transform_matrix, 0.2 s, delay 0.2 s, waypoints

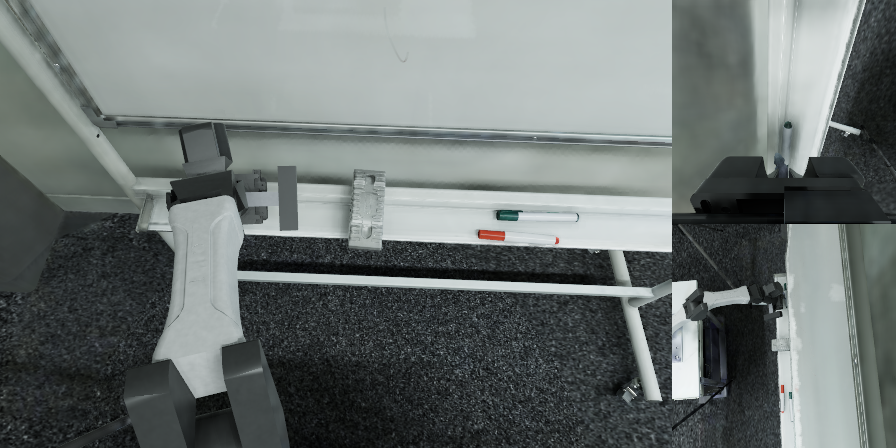R 598 168 74, 51 3 -86, -86 -2 -51, 13. Camera 240 -28 695, 45 -1 -89, 0 -100 1
matrix: 0.038 -0.858 0.513 0.598 -0.999 -0.024 0.033 0.168 -0.016 -0.514 -0.858 0.074; gripper: 0.013

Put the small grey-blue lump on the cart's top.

matrix: 0.036 -0.860 0.509 0.583 -0.999 -0.024 0.031 0.169 -0.015 -0.510 -0.860 0.102; gripper: 0.006
